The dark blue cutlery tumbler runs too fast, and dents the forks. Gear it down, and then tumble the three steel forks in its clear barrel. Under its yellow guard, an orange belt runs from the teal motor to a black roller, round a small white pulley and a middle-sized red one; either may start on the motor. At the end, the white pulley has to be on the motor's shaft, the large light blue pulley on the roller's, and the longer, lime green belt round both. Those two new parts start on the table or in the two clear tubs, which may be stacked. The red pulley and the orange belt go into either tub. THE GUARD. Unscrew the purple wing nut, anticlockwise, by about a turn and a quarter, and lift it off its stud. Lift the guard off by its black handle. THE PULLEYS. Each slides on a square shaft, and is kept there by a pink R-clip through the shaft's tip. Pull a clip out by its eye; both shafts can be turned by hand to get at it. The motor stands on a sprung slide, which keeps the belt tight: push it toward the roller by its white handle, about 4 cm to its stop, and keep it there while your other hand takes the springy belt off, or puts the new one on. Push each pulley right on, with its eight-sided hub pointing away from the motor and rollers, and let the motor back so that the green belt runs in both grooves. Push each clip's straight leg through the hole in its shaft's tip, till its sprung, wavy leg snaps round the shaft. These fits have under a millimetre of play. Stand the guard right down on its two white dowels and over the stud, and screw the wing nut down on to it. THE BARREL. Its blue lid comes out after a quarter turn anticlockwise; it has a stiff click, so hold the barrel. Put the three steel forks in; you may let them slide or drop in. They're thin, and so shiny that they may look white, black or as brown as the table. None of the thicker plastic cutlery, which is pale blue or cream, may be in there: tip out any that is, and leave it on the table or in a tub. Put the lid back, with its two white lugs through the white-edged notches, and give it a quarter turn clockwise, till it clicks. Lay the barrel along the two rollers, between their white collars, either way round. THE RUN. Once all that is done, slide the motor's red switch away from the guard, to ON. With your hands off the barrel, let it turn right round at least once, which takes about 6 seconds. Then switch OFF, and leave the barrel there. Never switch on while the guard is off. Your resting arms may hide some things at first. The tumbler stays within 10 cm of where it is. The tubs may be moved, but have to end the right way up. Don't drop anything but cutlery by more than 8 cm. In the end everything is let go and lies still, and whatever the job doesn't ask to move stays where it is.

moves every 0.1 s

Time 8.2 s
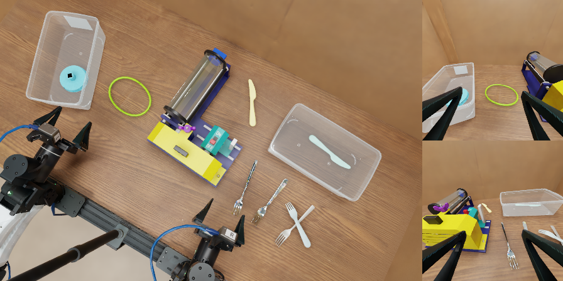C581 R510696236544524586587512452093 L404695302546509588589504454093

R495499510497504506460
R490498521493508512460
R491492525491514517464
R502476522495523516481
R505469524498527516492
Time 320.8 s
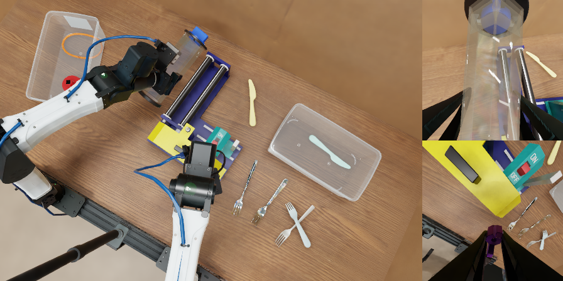C581 R491696255500600506598498519023 L472700337548573548573497432064

R495487540503497501490 L490487491510516489490
R495488538503498501490 L491488489509515490490
R492489538502498501490 L489489489510516491490
R489488539502497501490 L489489489511516491490
R489490537503497500490 L490489489510515492490
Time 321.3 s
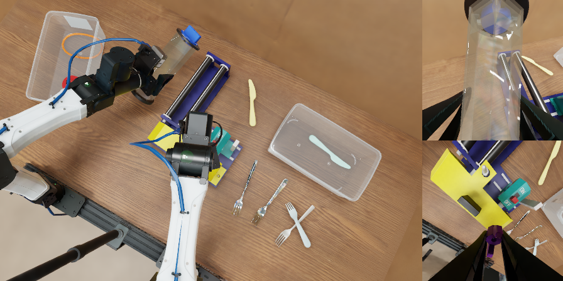C581 R490692271500600508598498522023 L466699338561560551565499424064

R486491537503497500490 L489490488511516492490
R484491537503497500490 L489488487513517491490
R485491535504498500490 L489489486512516492490
R484493535503498500490 L488490485513516493490
R483492537503497500490 L487490484514517492490
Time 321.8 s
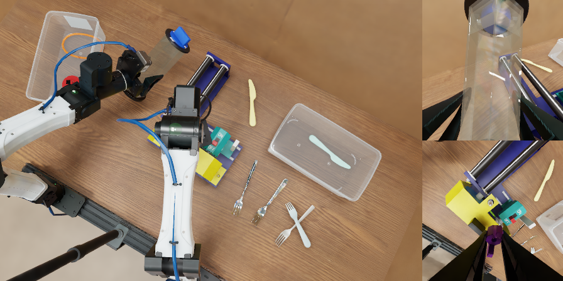C581 R485689285500600510597498526023 L459697338572546552557506418064

R483493536503497500490 L488491483513516493490
R487502524 L485492482515517494490
R492507513 L485491480516517495490
R496507507 L487492480514516496490
R497507504499500500490 L489492480513515496490
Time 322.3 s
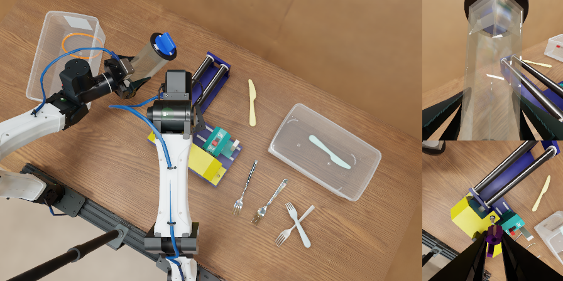C581 R482689293499599513596497527023 L451697337579532552549517414064

R497509501 L492492481512514496490
R497510501497499500490 L493493481511513497490
R497508502 L495493482510512497490
R497506501 L496493483509512497490
R497506501498499500490 L496494483508512497490
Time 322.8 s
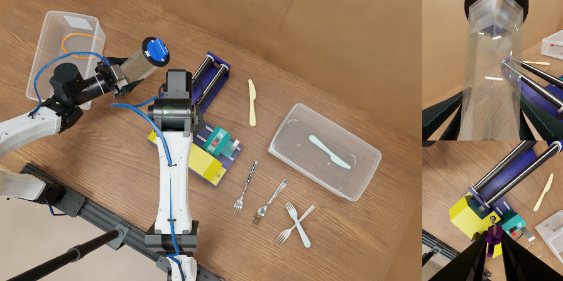C581 R482691293499599511596498527023 L447696336584524550544525414064

R497509501496499500490 L498495484506510498490
R497511502495499500490 L501496484504509498490
R497508504 L503496485503508499490
R497503504 L503495486502508498490
R497499503 L503495487502507498490
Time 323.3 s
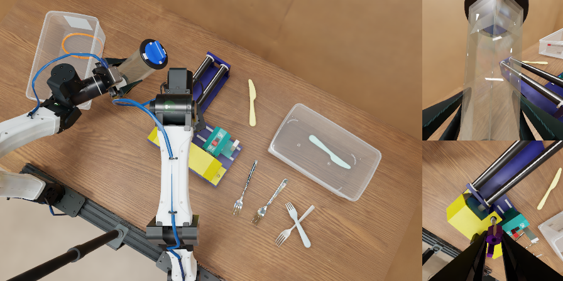C581 R482694292499600505596499527023 L446696335585522548542527413064

R497498503 L503495487502507498490
R497498503 L502496489502506499490
R497498503 L502497492502504499490
R497500502 L501498496
R498501501
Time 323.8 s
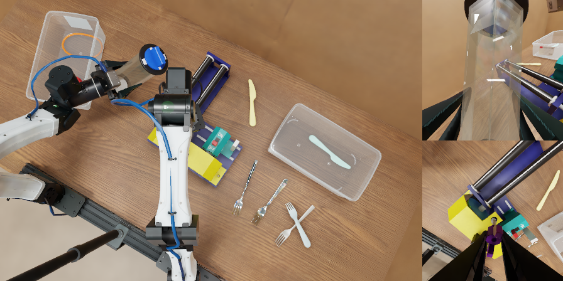C581 R481694293499600506596499528023 L447694332588519543537528412064

R499501501
hold
hold
hold
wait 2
R500501501500500500506
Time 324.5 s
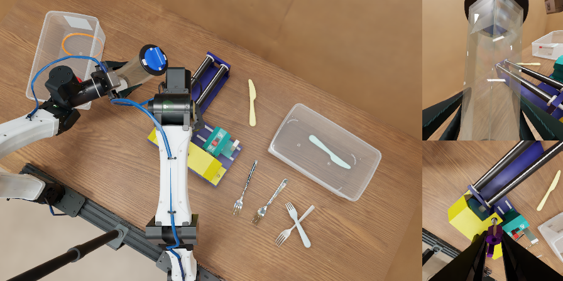C581 R481694293499600506596499528023 L447694332588519543537528412064

R500502501
R502504501
R503505500
R504506500
R503508497
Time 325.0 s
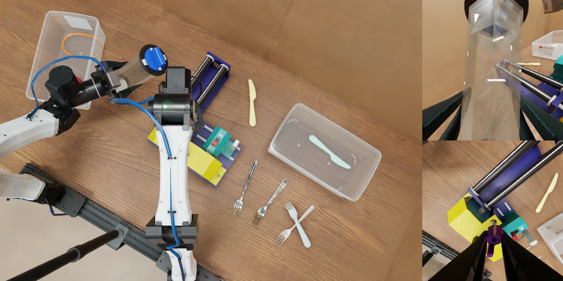C581 R481694294499600508596498528023 L447694332588519543537528412064

R503511496
R503512495
R503511494
R503510494
R504512494496501500500
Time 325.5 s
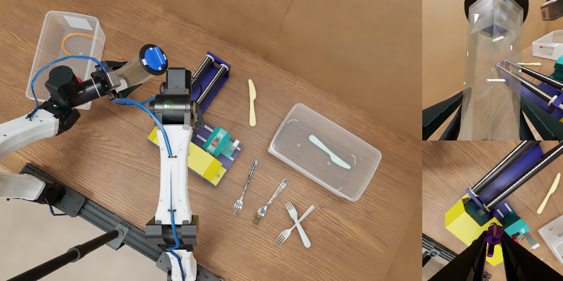C581 R481696295499600508596498528023 L447694332588519544538528412064

R504515494494501500500
R504518494493501500500
R504521495492501500500
R504521495492502500500
R504524495491502500500
R504527495490502499500
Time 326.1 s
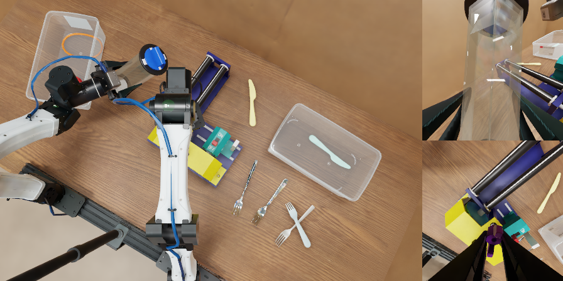C581 R481696295499600507596499528023 L447694332588519544538528412064

R503528495490502499500
R504528495490502499500
R504528495491502499500
R504528495491502499500
R504528494491502499500
R504528494491501499500
R504528494491501499500
R504528494491501499500
R504528494491501499500
R503525494491501499500
R501521493492500499500
R501518492493500499500
R500514491494500499500
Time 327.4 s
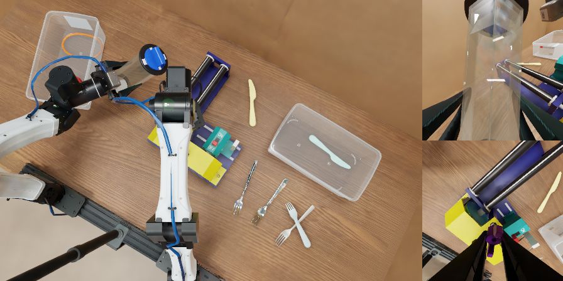C581 R481696295499600507596499527023 L447694332588519544538528412064

R500511490494500499500
R500508490495500499500
R500508490495500500500
R500508490495501500500
R500508490495501500500
R500508490495501500500
R500508491495501500500
R500508491495501500500
R500508492496501500500
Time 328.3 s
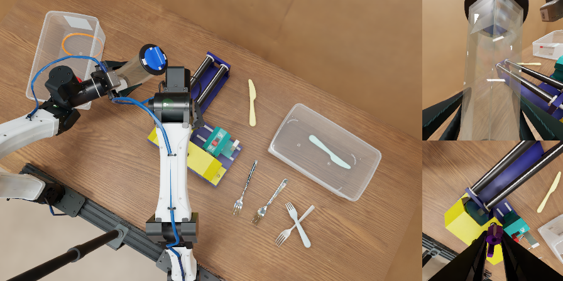C581 R481696295500600507596498527023 L447694332588519544538528412064

R500508492496500500500
R500508492496500500500
R500508492496500500500
R500508492495500500500
R500508492495500500500
